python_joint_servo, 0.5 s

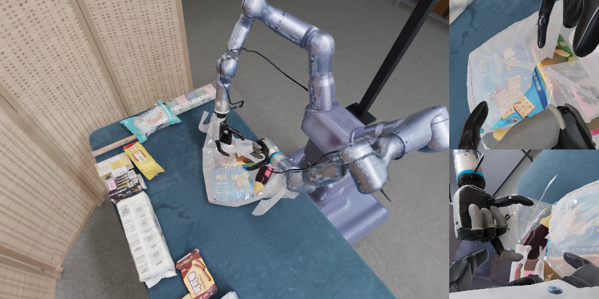R joints 59 -50 7 -92 -24 -21 40, 334 -184 143, -28 92 -27, 67 -1 -74, 87, tips -22 82 132, -38 155 137, -36 84 91, -54 79 83, -68 78 71. L joints -95 -86 8 -83 116 40 51, 310 -109 122, 58 -18 -79, -63 -71 -31, 89, tips 21 78 135, 30 156 142, 30 73 86, 44 80 72, 60 82 59. Camera 666 343 1007, -27 -51 -82, -88 48 0
right.servo_j([1.029, -0.878, 0.119, -1.602, -0.412, -0.359, 0.702])
right.gripper.move(0.087)
right.move_thumb(-0.022, 0.082, 0.132)
right.move_index(-0.038, 0.155, 0.137)
right.move_middle(-0.036, 0.084, 0.091)
right.move_ring(-0.054, 0.079, 0.083)
right.move_little(-0.068, 0.078, 0.071)
left.servo_j([-1.666, -1.498, 0.141, -1.444, 2.017, 0.705, 0.897])
left.gripper.move(0.089)
left.move_thumb(0.021, 0.078, 0.135)
left.move_index(0.030, 0.156, 0.142)
left.move_middle(0.030, 0.073, 0.086)
left.move_ring(0.044, 0.080, 0.072)
left.move_little(0.060, 0.082, 0.059)

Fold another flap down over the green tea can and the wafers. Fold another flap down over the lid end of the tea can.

right.servo_j([1.017, -0.923, 0.115, -1.583, -0.422, -0.328, 0.696])
right.gripper.move(0.094)
right.move_thumb(-0.021, 0.082, 0.132)
left.servo_j([-1.659, -1.521, 0.144, -1.422, 2.013, 0.704, 0.906])
left.gripper.move(0.094)
left.move_thumb(0.020, 0.079, 0.135)
left.move_index(0.030, 0.155, 0.142)
